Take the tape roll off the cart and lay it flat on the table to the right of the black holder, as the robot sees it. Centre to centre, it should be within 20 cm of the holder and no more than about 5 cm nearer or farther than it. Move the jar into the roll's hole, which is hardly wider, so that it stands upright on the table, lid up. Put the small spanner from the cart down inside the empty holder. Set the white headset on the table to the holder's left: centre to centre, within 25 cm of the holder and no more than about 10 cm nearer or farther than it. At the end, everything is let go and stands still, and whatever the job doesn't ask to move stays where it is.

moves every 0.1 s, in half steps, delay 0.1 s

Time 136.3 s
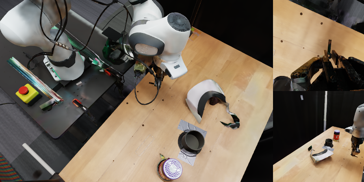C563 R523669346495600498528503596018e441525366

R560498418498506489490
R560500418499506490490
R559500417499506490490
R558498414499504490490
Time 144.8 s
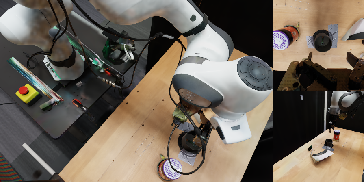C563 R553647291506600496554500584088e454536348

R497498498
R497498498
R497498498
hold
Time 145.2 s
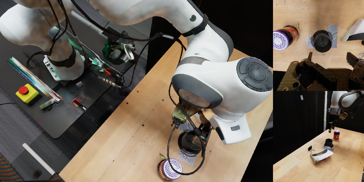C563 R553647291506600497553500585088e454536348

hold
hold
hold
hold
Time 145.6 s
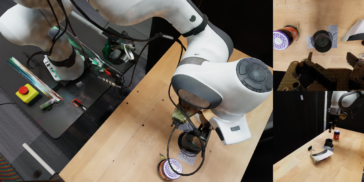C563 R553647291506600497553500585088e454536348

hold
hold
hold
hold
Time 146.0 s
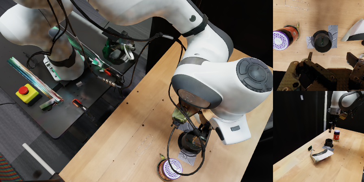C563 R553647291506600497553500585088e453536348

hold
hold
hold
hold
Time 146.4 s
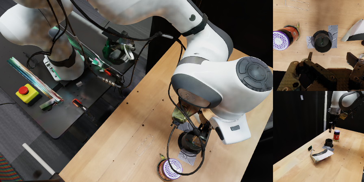C563 R553647291506600497553500585088e453536348

done
